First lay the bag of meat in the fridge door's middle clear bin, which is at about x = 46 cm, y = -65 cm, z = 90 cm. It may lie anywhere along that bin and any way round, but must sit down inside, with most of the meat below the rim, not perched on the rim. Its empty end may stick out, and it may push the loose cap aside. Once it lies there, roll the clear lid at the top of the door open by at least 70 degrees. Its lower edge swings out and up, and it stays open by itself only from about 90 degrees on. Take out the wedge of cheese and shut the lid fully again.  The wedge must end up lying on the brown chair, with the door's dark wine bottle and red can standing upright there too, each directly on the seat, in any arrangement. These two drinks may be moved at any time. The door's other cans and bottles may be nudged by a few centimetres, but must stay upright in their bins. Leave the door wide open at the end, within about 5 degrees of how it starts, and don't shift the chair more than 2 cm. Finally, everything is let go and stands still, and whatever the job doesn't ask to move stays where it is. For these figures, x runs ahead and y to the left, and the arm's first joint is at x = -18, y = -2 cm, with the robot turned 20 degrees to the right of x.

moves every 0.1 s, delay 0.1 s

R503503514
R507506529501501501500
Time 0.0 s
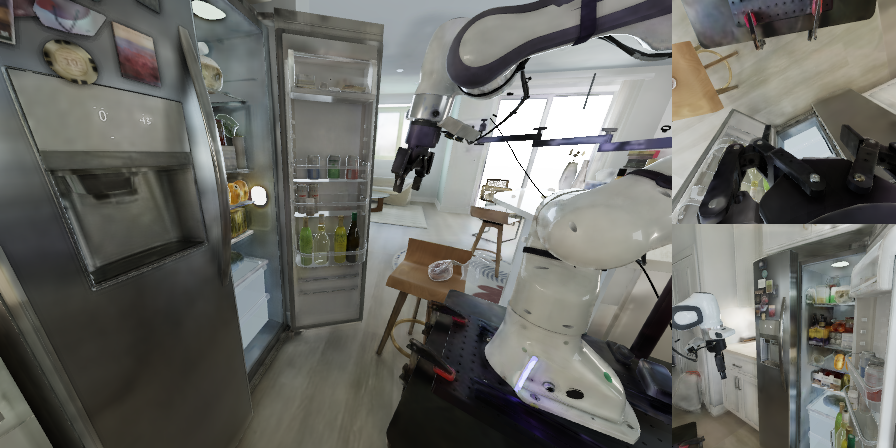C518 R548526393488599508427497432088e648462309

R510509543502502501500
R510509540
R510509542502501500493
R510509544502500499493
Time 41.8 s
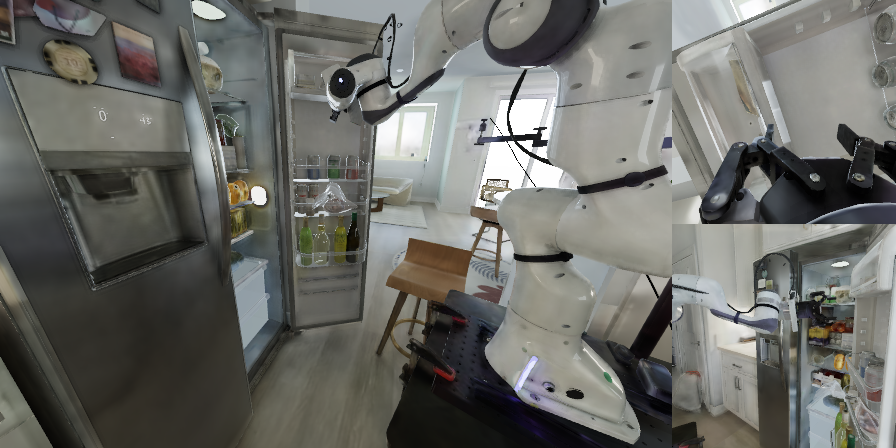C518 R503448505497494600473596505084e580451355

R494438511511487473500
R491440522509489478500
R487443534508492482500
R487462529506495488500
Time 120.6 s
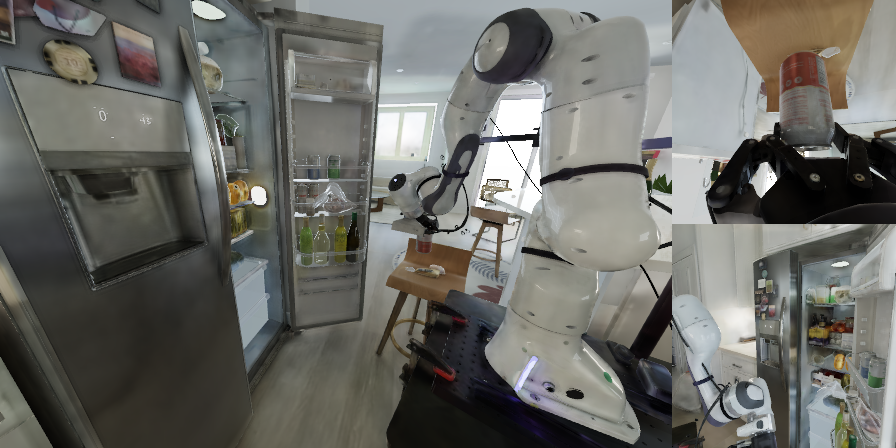C518 R607583476559567546434507575066e591453372

R519515528506509501490
R519518528506510501490
R522523527506511500490
R516518528505509500490
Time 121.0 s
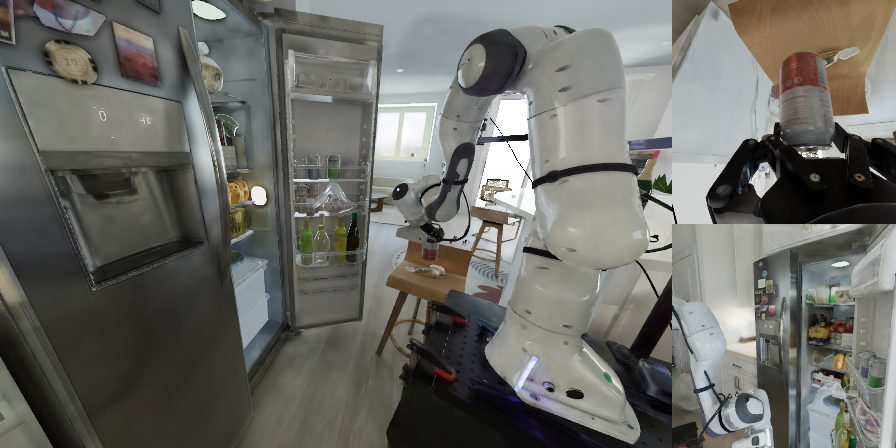C518 R614591474562567540441507581066e587457377

R517521529505509500490
R518523529505510500490
R522528528505511500490
R518522528506509500490
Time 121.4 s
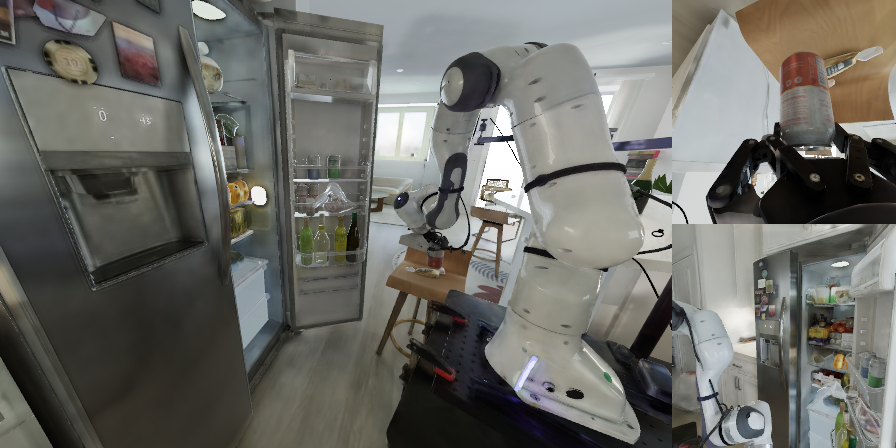C518 R621599473566567533449508586066e582462384

R519524528506509500490
R520527527505509501490
R522531526505510501490
R517525527505508501490
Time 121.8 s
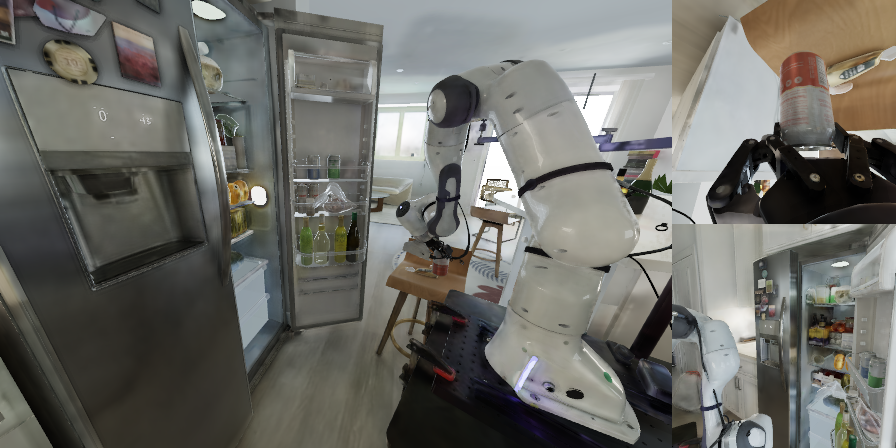C518 R628608472569567527457508590066e579468390

R516527528505507500490
R513528528505506500490
R510525528505505500490
R507525528505504501490
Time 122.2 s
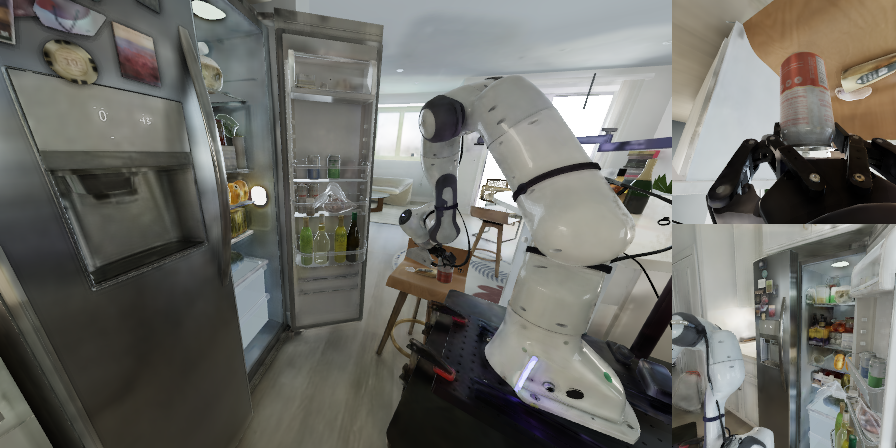C518 R633616471571567522463509592066e577475396

R504523528505502501490
R502520528505501501490
R500514528505501501490
R500512528506501501490
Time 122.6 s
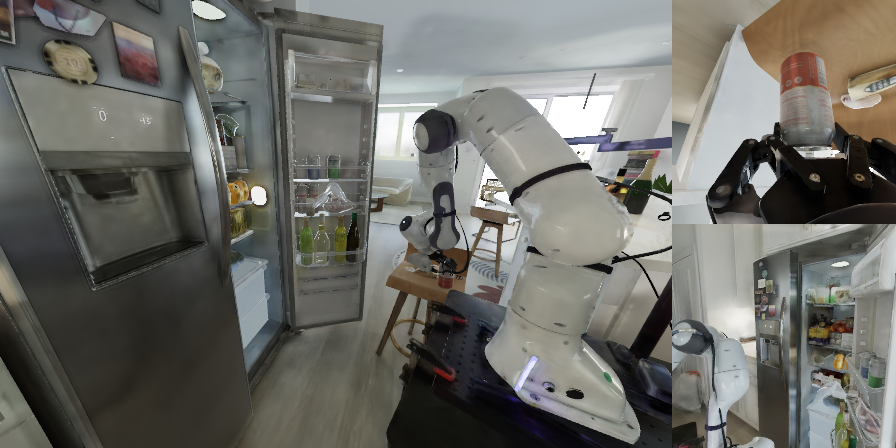C518 R635623471572567521464509593066e576480400

R499511528506501501490
R500511527505500501490
R500511526505500501490
R500511526505500501490
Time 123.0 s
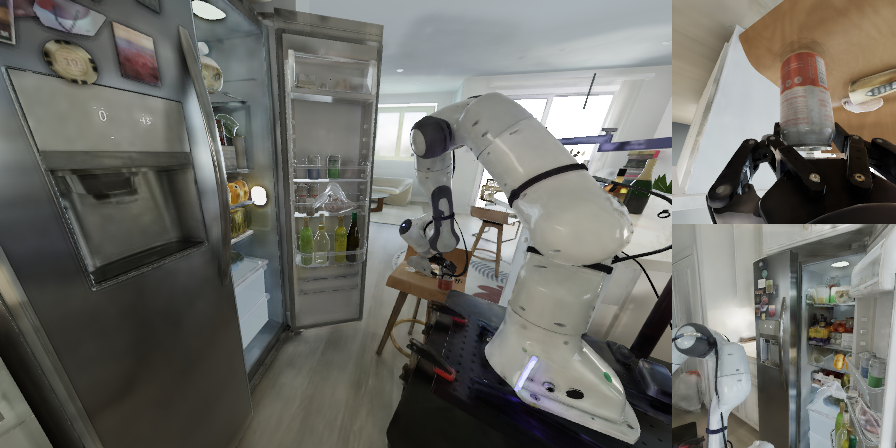C518 R635625471572566521464509593066e575483401

R500511526505500501490e495520511
R500509527505500501490e495519509
R500506527505500501490
R499503527505500500490
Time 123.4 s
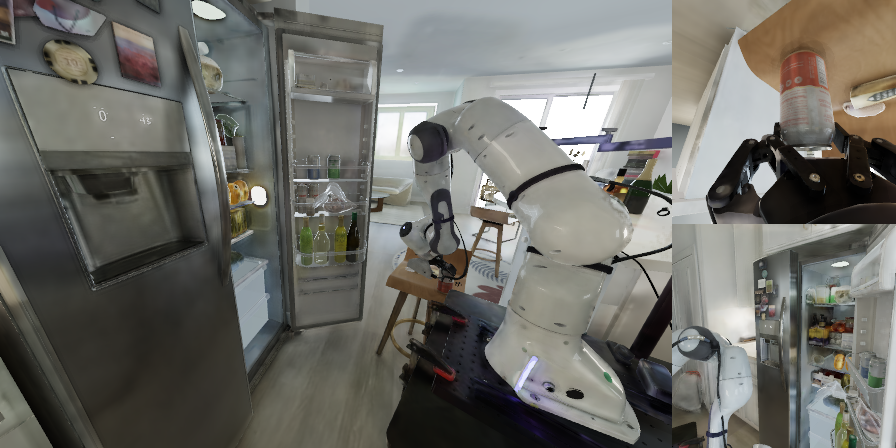C518 R636628471571567521464508593066e574485402

R498502525505500500490
R497502525504500500490
R497502525504500501490
R497502523504499501490
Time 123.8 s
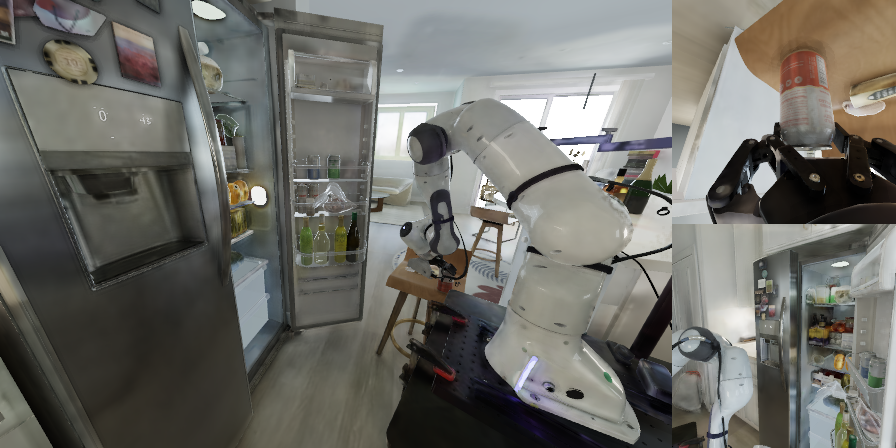C518 R636628473571566522465507593066e574486403

R497502518503499500490
R499501511
R499501505
hold
